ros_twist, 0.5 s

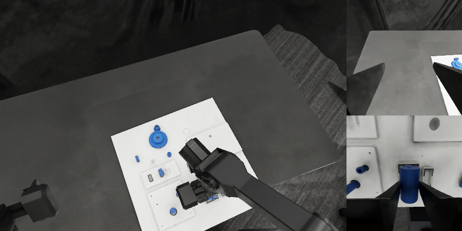R 240 -161 52, 1 0 -100, 3 -100 0, 29. L 353 248 281, 75 -1 -66, -2 -100 0, 86. Camera 169 -34 789, 40 -14 -90, -36 -93 -1

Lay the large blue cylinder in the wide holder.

right_twist: {linear: {x: -0.002, y: 0.001, z: -0.013}, angular: {x: -0.01, y: -0.08, z: 0.01}}
right_gripper: {position: 0.000}
left_twist: {linear: {x: 0.000, y: 0.000, z: 0.000}, angular: {x: 0.00, y: 0.00, z: 0.00}}
left_gripper: {position: 0.086}
